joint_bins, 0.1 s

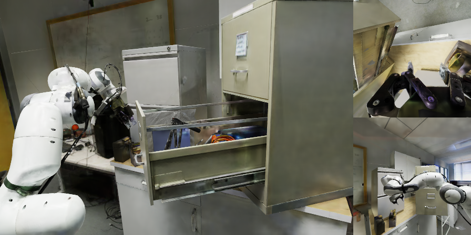R joints 35 30 0 -65 -31 84 44, 622 259 275, 17 -52 -84, 21 85 -48, 54. Camera -181 -571 569, 81 54 -23, 54 -84 -6

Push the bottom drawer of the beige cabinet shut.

135 116 129 110 113 119 123 147
